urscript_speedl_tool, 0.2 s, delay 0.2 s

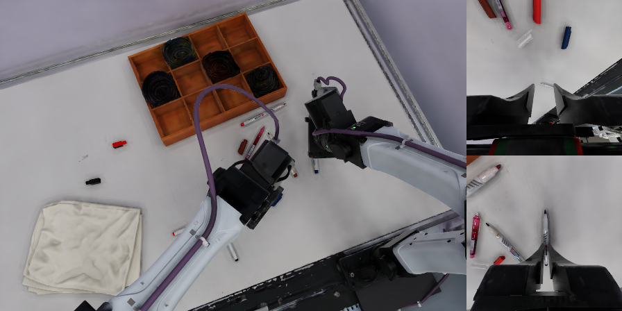R 206 738 231, -1 91 40, 100 -1 4, 9. L 16 673 74, 12 98 15, 77 0 -63, 42. Camera 755, 0 96 27, 100 0 0

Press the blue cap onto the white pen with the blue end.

speedl(in_tool([0.042, -0.004, -0.117, 0.06, -0.08, -0.01]), a=5) # right
rq_move(255) # right
speedl(in_tool([0.000, 0.000, 0.000, 0.00, 0.00, 0.00]), a=5) # left
rq_move(126) # left
